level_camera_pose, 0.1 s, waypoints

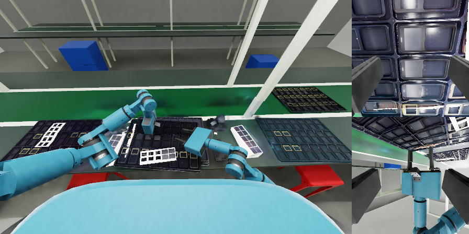R 31 567 367, -76 38 52, -57 -1 -82, 67. L -151 651 453, 1 100 1, -7 1 -100, 72. Base. Head 0 48. Camera 770, 0 75 66, 100 0 0
R508642342424538552443499418067 L462663363501600501493501400072 B500500500 E500500

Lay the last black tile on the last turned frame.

done
